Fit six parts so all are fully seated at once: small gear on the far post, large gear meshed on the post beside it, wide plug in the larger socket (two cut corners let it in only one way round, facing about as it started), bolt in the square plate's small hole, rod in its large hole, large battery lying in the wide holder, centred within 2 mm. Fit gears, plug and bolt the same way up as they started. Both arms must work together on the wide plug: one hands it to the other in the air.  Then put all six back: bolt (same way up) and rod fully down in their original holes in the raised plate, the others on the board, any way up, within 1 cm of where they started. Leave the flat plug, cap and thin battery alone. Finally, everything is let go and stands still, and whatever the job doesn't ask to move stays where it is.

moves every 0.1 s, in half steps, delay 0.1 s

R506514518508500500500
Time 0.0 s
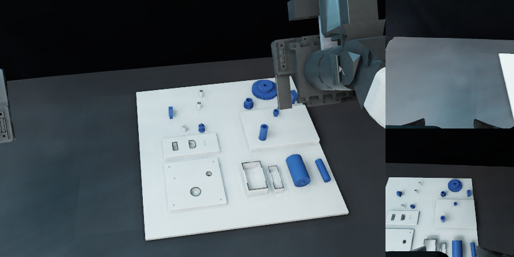C550 R542629373490571570599499516074 L418626353486567573598501518073

R512528536518498502500
R520550554526496502500
R525572559526494502500
R518572562528492503500
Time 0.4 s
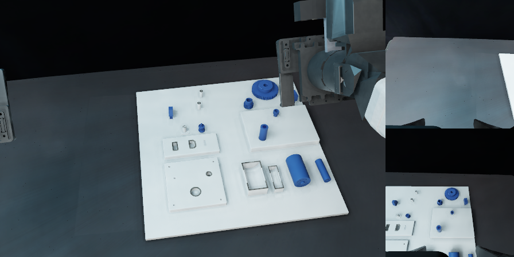C550 R545631378490564576599498514074 L418626353486567573598501518073

R512564571534490502477
R510562579536488503477
R512566579534488502489
R515572576534488502494
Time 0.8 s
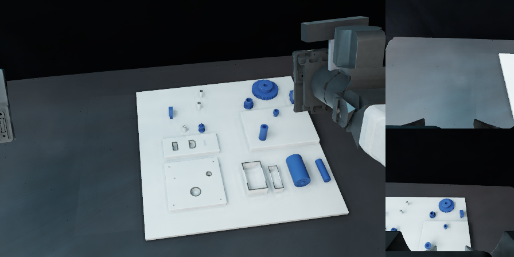C550 R549641389488549586599497515053 L418626353486567573598501518073

R513570573536488503483
R512564569536488503495
R513562567538488503500
R513558565541488502492
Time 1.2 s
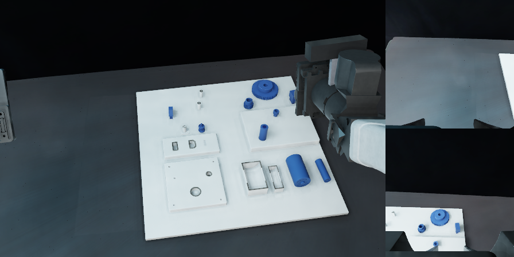C550 R553652401486534593599497517037 L418626353486567573598501518073

R514556561541490502493
R508554551533490502500
R503546538527492500500
R499538529522492501500
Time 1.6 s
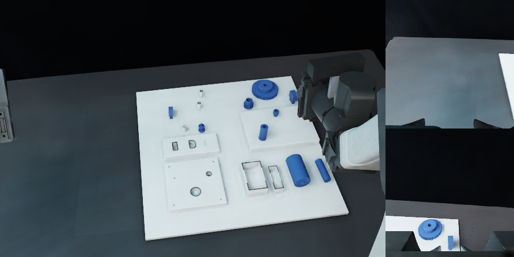C550 R555660410484521596598495518029 L418626353486567573598501518073

R498532524518492500500
R500522516512494501500
R499520512504496501500
R498522510
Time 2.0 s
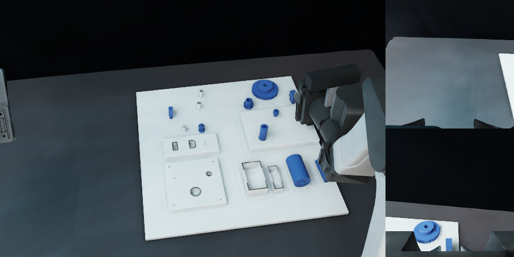C550 R556664414482513598598493519029 L418626353486567573598501518073

R498534508496496501500
R497550503489496502500
R497552497487496503500
R495550495485496503500
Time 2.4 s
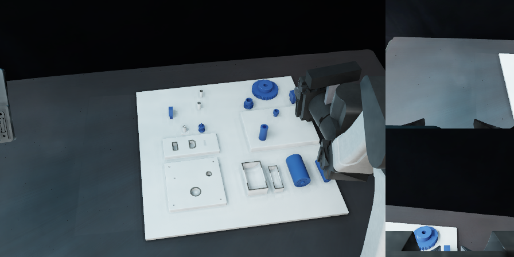C550 R556664416482511598598493519029 L418626353486567573598501518073

R496552493483496502500
R496554493483496502500
R496558491481496504500
R497562489479496503500
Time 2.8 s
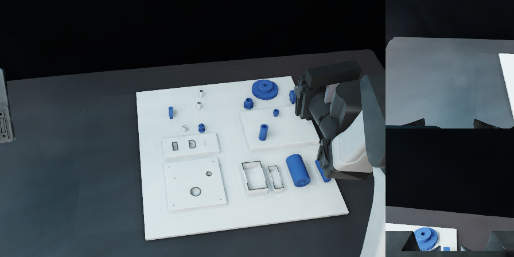C550 R556663417482510598598493519029 L418626353486567573598501518073

R497564489479496503500
R497562489479496503500
R497560489481496504500
R497560487481496504500
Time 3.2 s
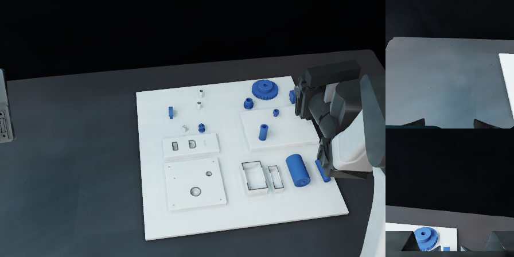C550 R556663417482511598598493519029 L418626353486567573598501518073

R497560487481496504500
R497554487483498502500
R496534491487498501500
R497514495494498501500
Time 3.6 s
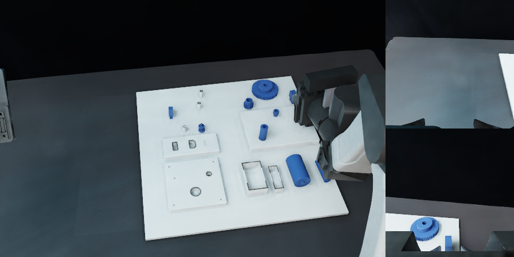C550 R556670416481518597598495520029 L418626353486567573598501518073

R499502498
hold
R500496500
R502496500
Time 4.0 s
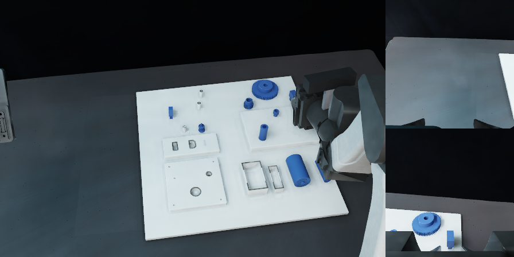C550 R555672415480520596598496521029 L418626353486567573598501518073

R502496500
R502496500
R500496500
R500496500
R500496500
R500496500
R500502508498500501500
R499506514494498501500
R498508518491496502500
R499510514491496502500
R497518512489496502500
R498526510487496501500
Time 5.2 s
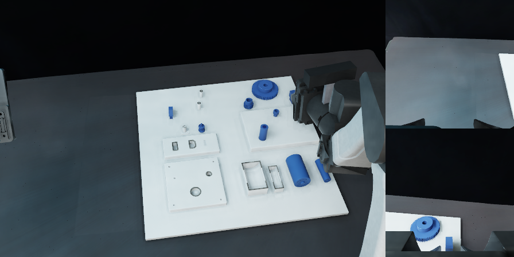C550 R555671418479521596597496522029 L418626353486567573598501518073

R496524509487496501500
R496524509489496502500
R497524505489498502500
R497524505489498502500
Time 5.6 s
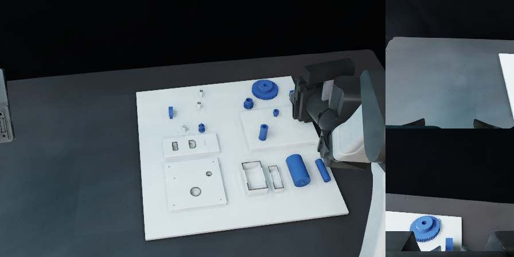C550 R555672419477524594597498524029 L418626353486567573598501518073

R499522504491498502500
R499516504494498501500
R500516502494498501500
R500514502
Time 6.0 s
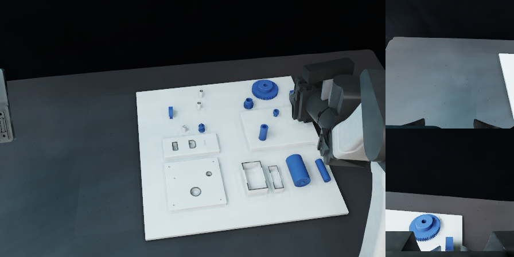C550 R555673419477525594597498524029 L418626353486567573598501518073

R499512504
R500510502
R500508500
R500504500
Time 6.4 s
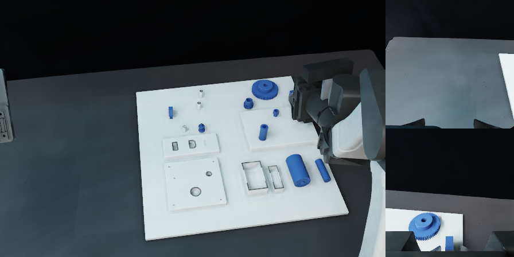C550 R555674420476527593597499525029 L418626353486567573598501518073

hold
hold
hold
hold
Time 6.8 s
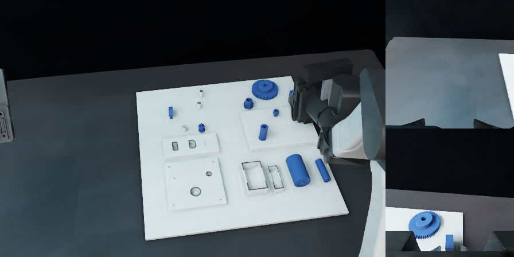C550 R555675420476528593597500525029 L418626353486567573598501518073

R500500500500500500470
R500500500500500500470
R500500500500500500483
R500500500500500500491
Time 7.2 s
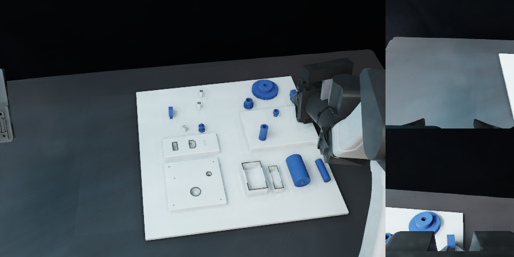C550 R555674420476528593597500525009 L418626353486567573598501518073

R500500500500500500491
R500500500500500500491
R501470504504500499491
R500440508509500498491
R501410513513500499491
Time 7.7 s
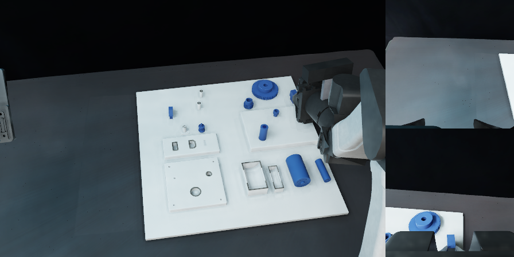C550 R555675420476528593597500525009 L418626353486567573598501518073

R502408511515500499491
R499388506515500497491
R493384496511500498491
R470404472506500499491
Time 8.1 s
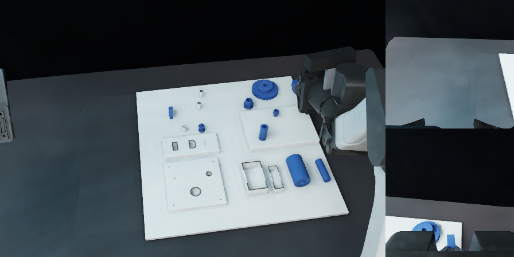C550 R555667421476526594597499525009 L418626353486567573598501518073

R449420457
R442448449
R432484434
R437504429493506502491
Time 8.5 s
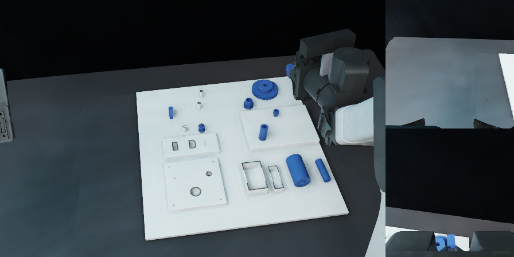C550 R547654417473521594596497528009 L418626353486567573598501518073

R441504428493510504491
R441494430497510503491 L516504504496500499470
R442484433501510504491 L531506508494498499470
R444484433503512505491 L543510510490498498482
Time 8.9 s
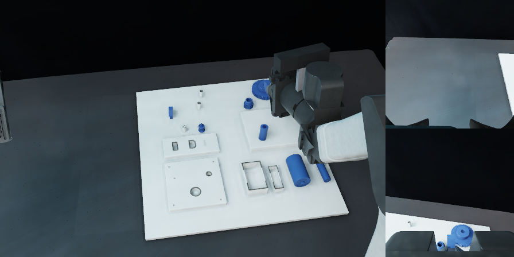C550 R535656407471526592595498531009 L419625353487567573599501517050

R447484432503512505491 L557520512484494496490
R448484434503512505491 L563536511477492494488
R450482434505514505491 L572548509468490494493
R451482437505514505491 L573552505466488494507
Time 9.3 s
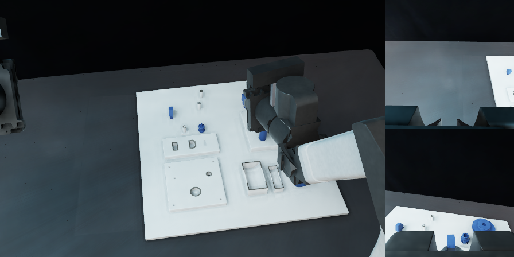C550 R522656398470526592595498532009 L430624357490567573599499514027

R454486435503514505491 L573550503466484496500
R456486436503514505491 L570548500468484496500
R458486436501514504491 L570548500468484496500
R459490432501514506491 L570548500467484498500
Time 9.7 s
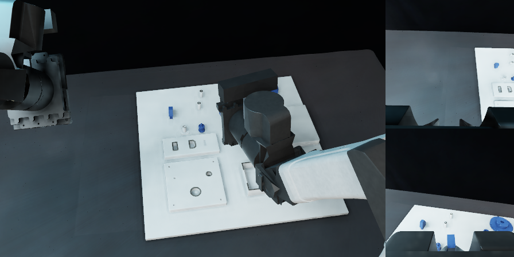C550 R508654388469525592595499533009 L446628361493576565599497515031

R461496433499516504491 L570548500467486498500
R465508434496516501491 L572548499465486500500
R466518434494516499491 L571548496465486500500
R468522437492516498491 L571548496467486502500
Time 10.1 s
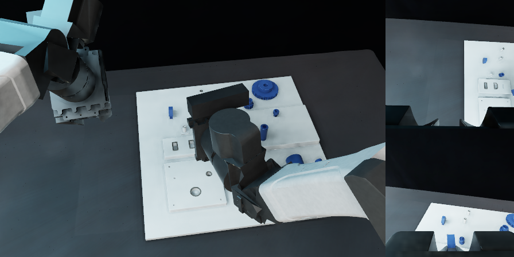C550 R498654380468525591594499533009 L458630364494581558598495518031

R488516458496516499491 L542544489472488504500
R490510465498516500491 L544546488470490503500
R487506468498516501491 L549546491468490505500
R478504464498514501491 L564546501468490503500
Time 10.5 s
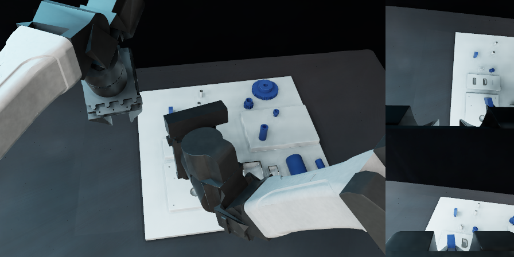C550 R491656371471528591595498531009 L469632367494587550598495521031

R480498473500510502491 L550548489472492504500
R488492483501512502491 L538552478472492506500
R495492488501512502491 L528548478472492506500
R493492488501512502491 L533544490474494504500
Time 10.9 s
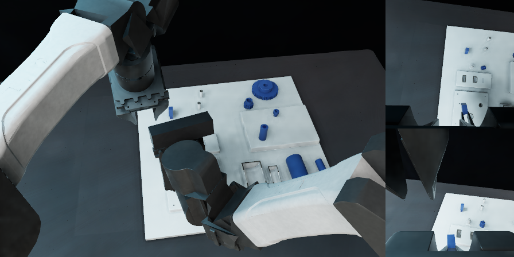C550 R487657367471529591595498530009 L478635369494590544597495524031

R493494488501508502491 L530546487476496505500
R495494488501508502491 L522554478476498505500
R498494491501508502491 L512556474478498505500
R496492491501508504491 L511554478481498504500
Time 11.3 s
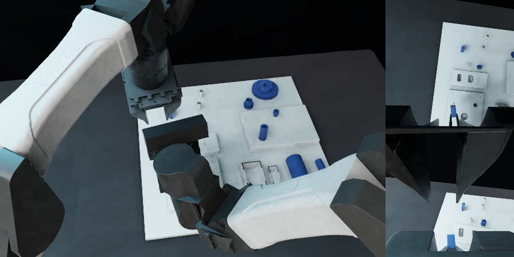C550 R485657366472529591595498530009 L482637370494591542597495525031

R496492493503508505491 L509554480480498506500
R498492493503508505491 L509560480480498506500
R498492493503508503491 L507566479480500506500
R499490496503506505491 L507564479480500506500
